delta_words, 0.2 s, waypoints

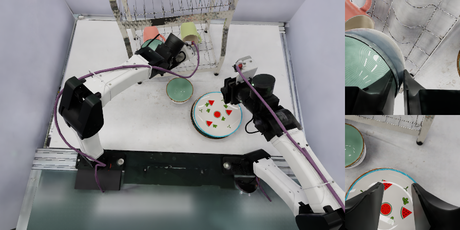R 207 637 307, -30 52 80, 94 0 35, 41. L -52 689 445, 9 78 62, 48 51 -71, 13. Camera 827, 0 95 30, 100 0 0

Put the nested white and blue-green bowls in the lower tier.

R open 1 L right 7 down 29 away 2 tipnear 4 cw 1 tipright 2 close 13
